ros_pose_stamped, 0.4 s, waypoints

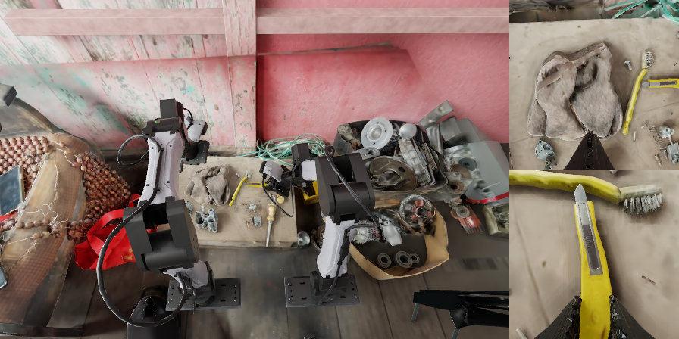R 360 -34 19, 20 63 -75, 95 -31 0, 20. L 362 183 204, 36 -20 -91, -19 -97 14, 0. Camera -103 36 872, 53 -2 -85, -3 -100 1
right_pose: {position: {x: 0.3603, y: -0.0336, z: 0.0187}, orientation: {x: -0.759, y: -0.549, z: -0.283, w: 0.208}}
right_gripper: {position: 0.0198}
left_pose: {position: {x: 0.3618, y: 0.1830, z: 0.2037}, orientation: {x: 0.974, y: -0.081, z: 0.191, w: 0.086}}
left_gripper: {position: 0.0000}

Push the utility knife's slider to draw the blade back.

right_pose: {position: {x: 0.3864, y: -0.0227, z: 0.0844}, orientation: {x: -0.765, y: -0.533, z: -0.311, w: 0.182}}
right_gripper: {position: 0.0000}
left_pose: {position: {x: 0.4174, y: 0.1296, z: 0.1281}, orientation: {x: 0.968, y: -0.107, z: 0.156, w: 0.167}}
